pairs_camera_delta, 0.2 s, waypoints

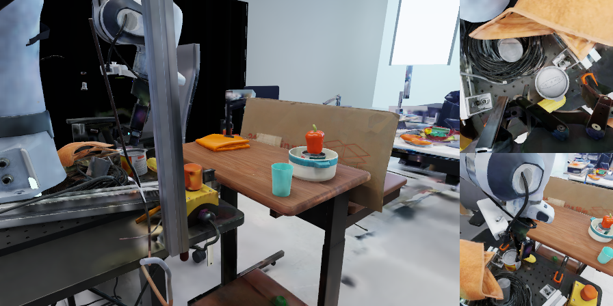R -245 -31 742, -30 93 21, -20 -28 94, 87. Camera 268, 0 -96 -28

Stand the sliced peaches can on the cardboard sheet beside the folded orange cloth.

position x=-3 y=+14 z=+2 rotation rx=+0.1 ry=-0.1 rz=+0.0
